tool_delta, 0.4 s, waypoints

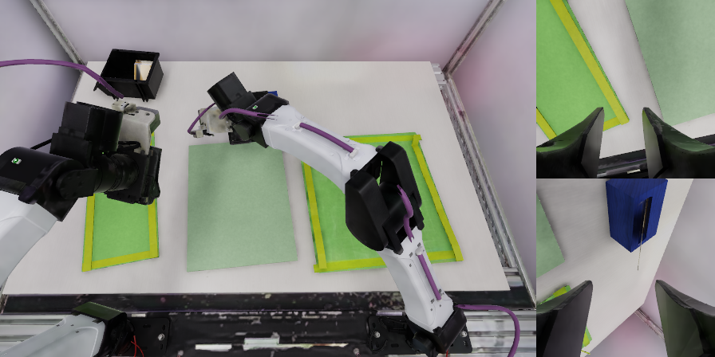R -6 607 489, -2 72 69, -11 -69 72, 61. L -232 539 253, 12 86 50, 97 0 -24, 35. Camera 709, 1 89 45, 100 -1 0

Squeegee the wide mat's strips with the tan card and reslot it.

R504517502497506502501 L500500500500500500501
